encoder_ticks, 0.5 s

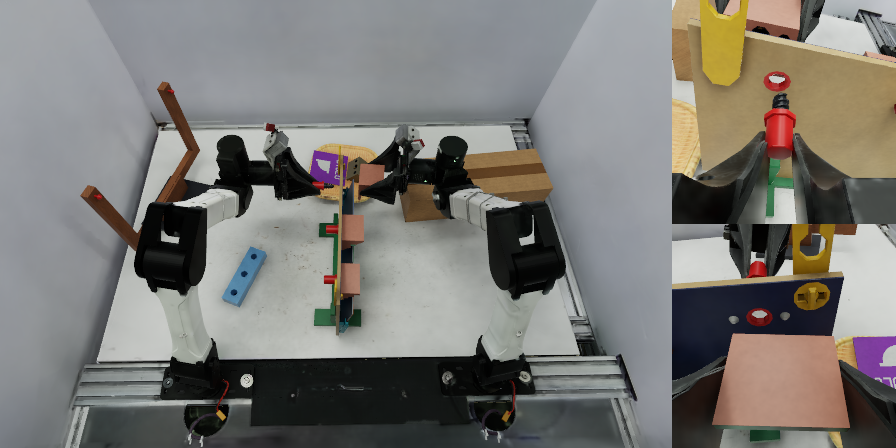R joints 11 111 65 43 -72 2, 411 -57 195, 11 99 -1, 99 -11 -6, 64. L joints -10 115 70 44 82 -13, 398 64 187, -4 -100 -2, -97 4 24, 17. Camera -161 5 959, 51 1 -86, -1 -100 -2
2171,3306,2792,2533,1228,2073,64,1931,3358,2840,2553,2981,1897,17

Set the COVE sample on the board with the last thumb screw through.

2195,3316,2784,2617,1209,2093,23,1931,3354,2842,2554,2975,1896,0
